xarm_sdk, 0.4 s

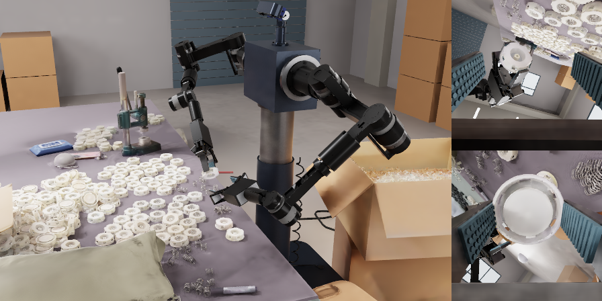R 332 125 170, 3 75 -66, -62 -50 -60, 60. L 334 254 165, 10 -96 -26, 92 19 -35, 83. Camera 868 1736 873, -33 -88 -34, -94 35 0
right.set_servo_cartesian([332.4, 125.0, 169.9, -137.5, 26.5, -28.4])
right.set_gripper_position(604)
left.set_servo_cartesian([333.7, 253.8, 165.5, -126.5, 63.9, 152.2])
left.set_gripper_position(832)

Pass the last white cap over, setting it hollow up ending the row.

right.set_servo_cartesian([337.6, 142.2, 187.6, -129.6, 27.0, -19.9])
right.set_gripper_position(479)
left.set_servo_cartesian([336.6, 240.2, 180.9, -102.0, 66.9, 175.4])
left.set_gripper_position(850)
